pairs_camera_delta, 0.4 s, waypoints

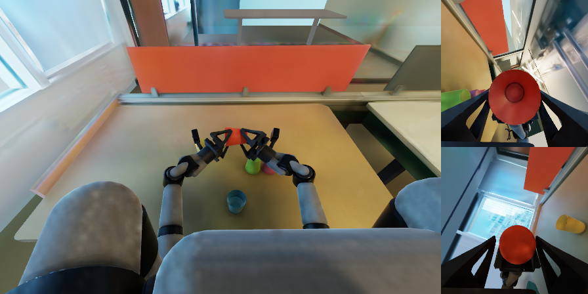R 82 -40 634, -75 -60 28, -1 43 90, 73. L 31 -37 637, 74 -61 29, 0 -43 -90, 75. Base. Camera 683, 0 -70 -72

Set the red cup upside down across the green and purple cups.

R: position x=+0 y=+0 z=+2 rotation rx=-0.1 ry=+0.5 rz=-0.1 grip=-16 | L: position x=+1 y=-1 z=-1 rotation rx=+0.0 ry=+0.3 rz=-0.2 grip=-5 | base forward=+0 left=+0 turn_left=+0.0
